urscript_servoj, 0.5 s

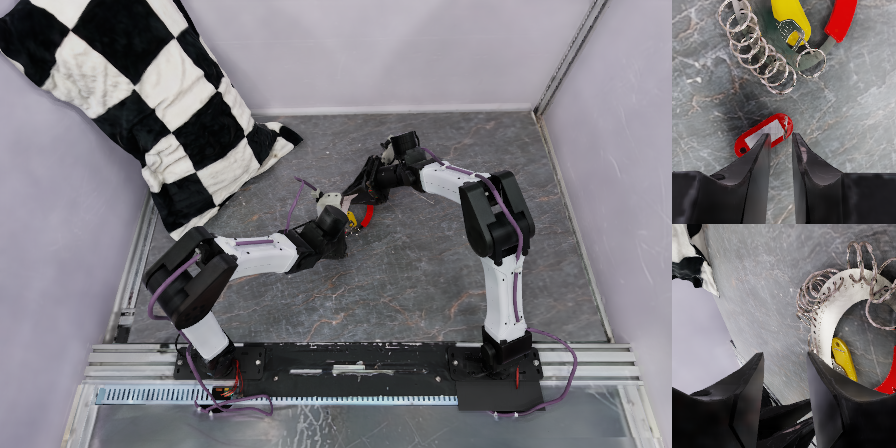R joints 22 125 84 -9 -39 53, 412 5 60, 22 78 -58, -18 -56 -81, 33. L joints -46 97 46 2 -14 -36, 284 35 25, 61 -30 -73, -18 -95 24, 14. Camera -167 14 956, 48 3 -88, 1 -100 -3
servoj([0.3805, 2.1812, 1.4591, -0.1568, -0.6831, 0.9311]) # right
rq_move(159) # right
servoj([-0.8085, 1.6866, 0.8029, 0.0333, -0.2476, -0.6238]) # left
rq_move(213) # left

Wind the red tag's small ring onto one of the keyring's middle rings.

rq_move(158) # right
servoj([-0.8110, 1.6973, 0.8108, 0.0433, -0.2498, -0.6247]) # left
rq_move(214) # left
